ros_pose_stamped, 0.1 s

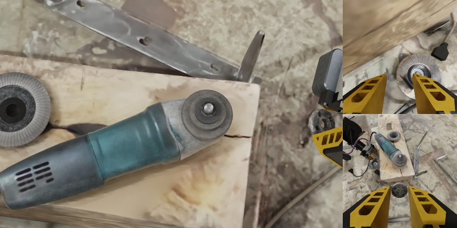R 405 -151 294, 19 70 -69, 96 -27 -2, 29. L 271 161 49, 48 -35 -80, -61 -79 -2, 46. Camera 168 -1 1091, 29 1 -96, 1 -100 -1
right_pose: {position: {x: 0.4054, y: -0.1510, z: 0.2941}, orientation: {x: -0.736, y: -0.551, z: -0.310, w: 0.243}}
right_gripper: {position: 0.0293}
left_pose: {position: {x: 0.2712, y: 0.1606, z: 0.0494}, orientation: {x: 0.899, y: -0.307, z: 0.299, w: 0.093}}
left_gripper: {position: 0.0461}

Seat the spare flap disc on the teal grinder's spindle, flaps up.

right_pose: {position: {x: 0.4053, y: -0.1507, z: 0.2942}, orientation: {x: -0.735, y: -0.552, z: -0.311, w: 0.244}}
right_gripper: {position: 0.0000}
left_pose: {position: {x: 0.2706, y: 0.1620, z: 0.0468}, orientation: {x: 0.894, y: -0.312, z: 0.310, w: 0.089}}
left_gripper: {position: 0.0454}
